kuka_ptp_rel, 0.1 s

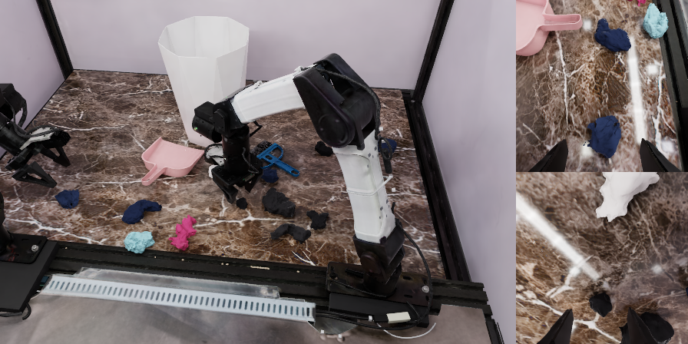R joints 61 114 79 -54 3 8, 199 -93 36, 4 0 -100, 76 -65 3, 50. L joints 7 71 39 -64 37 99, 164 316 90, -1 -61 -79, -100 1 1, 64. Camera -486 -221 767, 72 9 -69, 12 -99 0

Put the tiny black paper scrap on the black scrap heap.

R: PTP_REL {A1 -0.11, A2 0.25, A3 -0.38, A4 0.54, A5 -0.12, A6 -0.16}
R: GRIP(48.9)
L: GRIP(63.6)
